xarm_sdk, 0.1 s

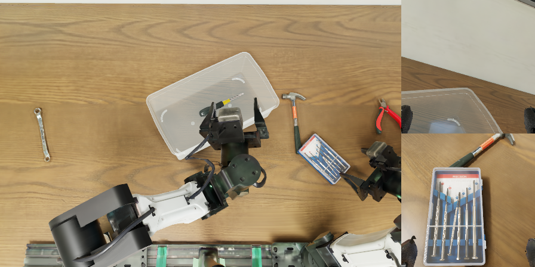R 224 -365 80, 56 56 -61, 71 -70 2, 85. L 319 -50 225, 100 -3 -4, -2 -95 31, 90. Camera 30 25 903, 31 0 -95, 1 -100 0
right.set_servo_cartesian([224.5, -365.2, 79.6, 178.2, -52.4, 46.9])
right.set_gripper_position(771)
left.set_servo_cartesian([318.6, -50.2, 224.9, 97.6, -72.1, 81.1])
left.set_gripper_position(816)

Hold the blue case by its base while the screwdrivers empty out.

right.set_servo_cartesian([238.4, -331.8, 61.3, 181.0, -55.5, 44.1])
right.set_gripper_position(776)
left.set_servo_cartesian([318.8, -49.9, 225.1, 97.6, -72.1, 81.1])
left.set_gripper_position(817)
